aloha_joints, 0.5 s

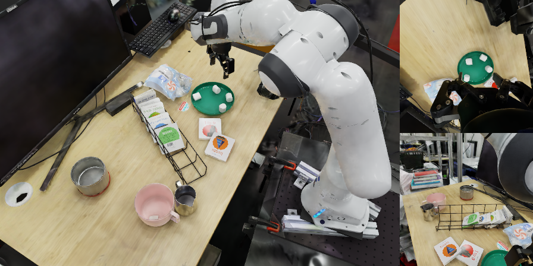R joints 14 30 -54 -113 33 126 -111, 495 -339 141, 0 3 -100, -80 59 2, 88. Camera 234 560 1030, 21 -54 -82, -93 -36 1
[0.252, 0.522, -0.934, -1.964, 0.571, 2.193, -1.931, 1.00]

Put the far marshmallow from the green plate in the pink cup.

[0.246, 0.562, -0.939, -1.924, 0.583, 2.194, -1.960, 1.00]
